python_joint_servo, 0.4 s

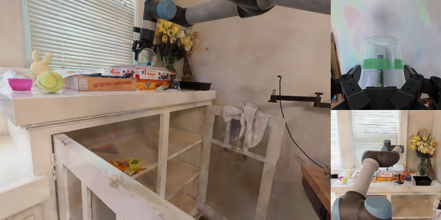R joints -207 -24 20 -100 -90 -1, 895 -309 155, 23 -11 -97, -44 -90 0, 74. Camera 384 488 63, 40 -90 -19, -91 -42 6
arm.servo_j([-3.616, -0.427, 0.347, -1.749, -1.567, -0.013])
arm.gripper.move(0.074)

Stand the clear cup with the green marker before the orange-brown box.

arm.servo_j([-3.616, -0.488, 0.319, -1.658, -1.567, -0.013])
